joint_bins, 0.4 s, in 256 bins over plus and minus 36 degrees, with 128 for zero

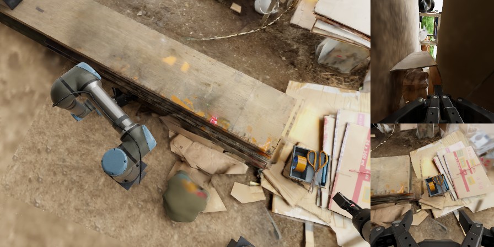R joints -72 -53 -111 -78 84 15, 369 -426 717, 49 2 -87, 1 -100 -1, 88. L joints -10 -170 -87 -122 21 108, 447 675 91, 86 -49 13, -12 6 99, 1. Camera 51 23 1545, 25 18 -95, 59 -81 0

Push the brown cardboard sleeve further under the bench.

128 128 128 128 128 128 255 124 127 130 123 125 131 1
